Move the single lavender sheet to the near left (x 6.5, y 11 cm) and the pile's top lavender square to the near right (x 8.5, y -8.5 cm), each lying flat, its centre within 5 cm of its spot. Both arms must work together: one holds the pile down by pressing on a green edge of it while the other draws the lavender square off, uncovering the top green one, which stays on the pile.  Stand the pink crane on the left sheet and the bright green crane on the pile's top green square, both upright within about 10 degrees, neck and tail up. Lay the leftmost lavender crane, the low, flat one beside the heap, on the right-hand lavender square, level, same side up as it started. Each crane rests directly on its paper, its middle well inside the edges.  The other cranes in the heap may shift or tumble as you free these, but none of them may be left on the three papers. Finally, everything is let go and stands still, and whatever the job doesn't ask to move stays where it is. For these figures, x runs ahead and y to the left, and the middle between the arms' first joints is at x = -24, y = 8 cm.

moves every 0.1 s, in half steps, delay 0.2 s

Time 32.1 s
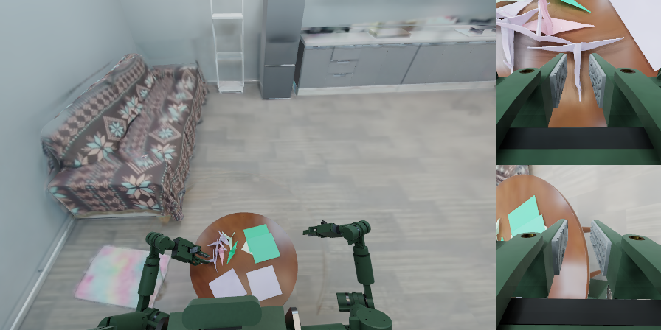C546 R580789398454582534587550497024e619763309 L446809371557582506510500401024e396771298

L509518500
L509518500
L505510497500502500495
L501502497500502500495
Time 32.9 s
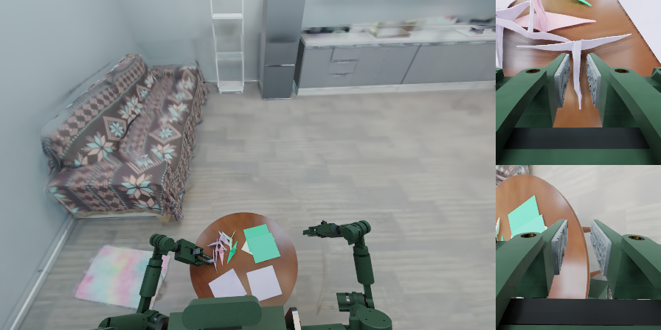C546 R580789398454582534587550497024e619763309 L449814371557582506510500400018e396771297

L500500500500500500495
L500500500500500500495
L500488500500500500495
L500478500500500500495
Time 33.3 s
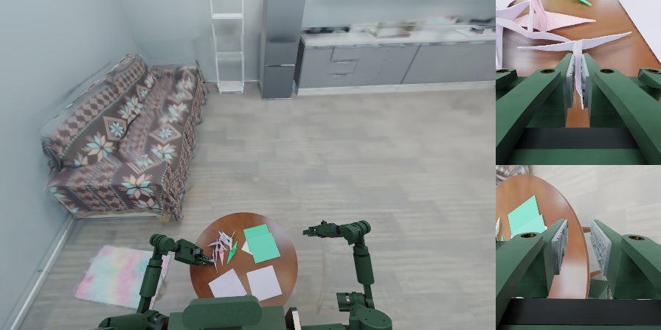C546 R580789398454582534587550497024e619763309 L449814371557582506509500400006e396771297

L501474502
L501474502500500500505
L501472502
L501472502
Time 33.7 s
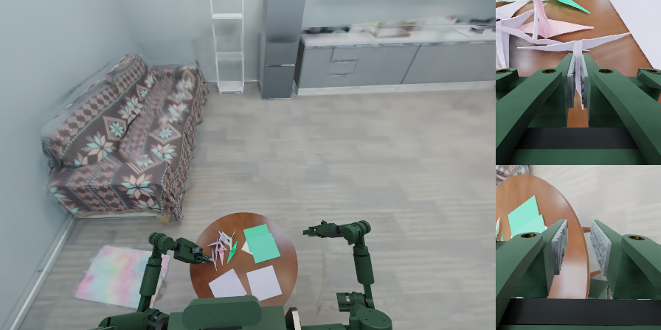C546 R580789398454582534587550497024e619763309 L448810371557582506509500400005e397770298

L500474500
L500474500
L501472502
L501472502
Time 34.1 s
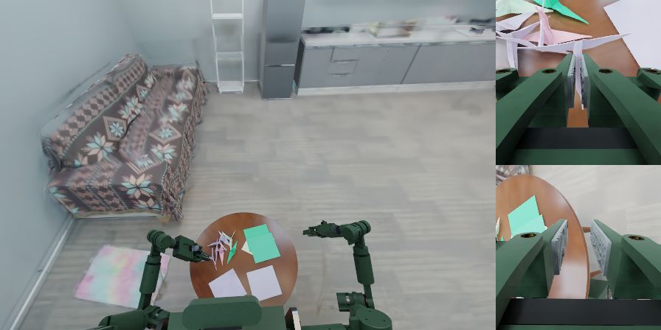C546 R580789398454582534587550497024e619763309 L448804371557582505509500400005e398769301

L501474502
L501474502
L500472500
L500472500
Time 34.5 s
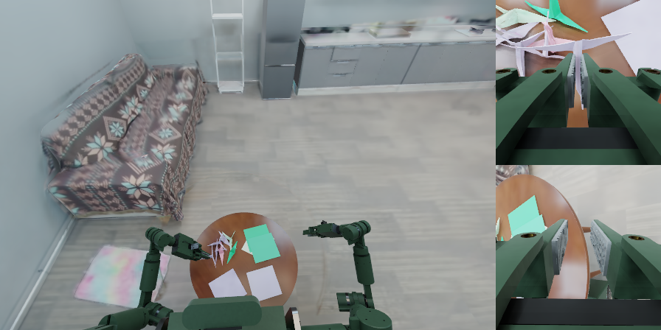C546 R580789398454582534587550497024e619763309 L449799371557582505509500400005e399767303

L501474502
L501474502
L501484502
L501496502
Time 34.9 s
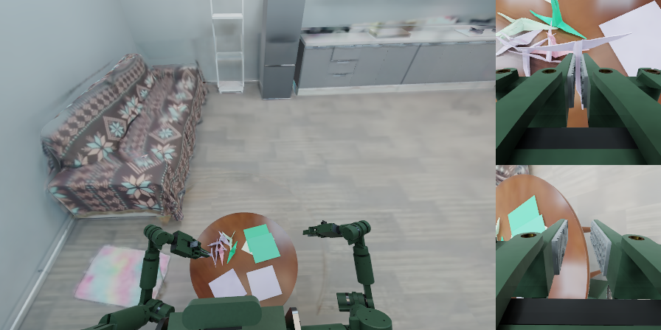C546 R580789398454582534587550497024e619763309 L448793371557582505509500400005e399765306

hold
hold
L507502501e501500502
L525506501499500503500e503500501
L552512501e506500499
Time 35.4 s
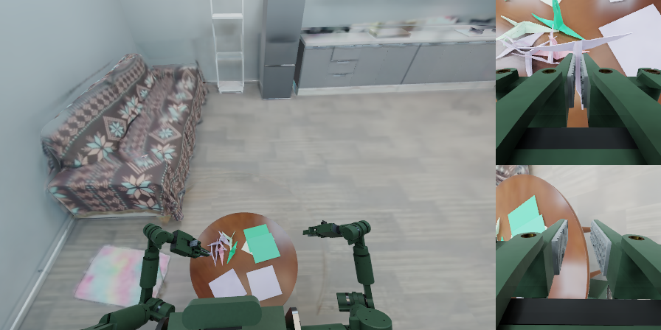C546 R580789398454582534587550497024e619763309 L449792371557582506509500400005e400765306

L578518500500498504500e509502496
L597524493501498506500e511504495
L612528483e513504494
L624532470504502503500e514504493
